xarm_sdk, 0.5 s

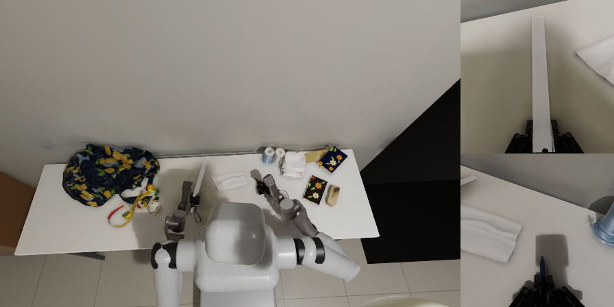R 405 -144 11, 72 45 -52, 53 -85 0, 7. L 346 213 14, 69 -18 -70, -25 -97 0, 23. Camera -98 1 1309, 47 1 -88, -3 -100 -2
right.set_servo_cartesian([405.1, -143.8, 10.9, -180.0, -58.5, 31.8])
right.set_gripper_position(84)
left.set_servo_cartesian([345.7, 212.8, 13.6, 179.8, -45.3, -14.1])
left.set_gripper_position(283)

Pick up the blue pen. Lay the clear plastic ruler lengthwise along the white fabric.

right.set_servo_cartesian([404.0, -141.5, 16.8, -179.5, -58.0, 31.3])
right.set_gripper_position(0)
left.set_servo_cartesian([346.6, 210.3, 19.2, 179.6, -45.0, -15.0])
left.set_gripper_position(209)
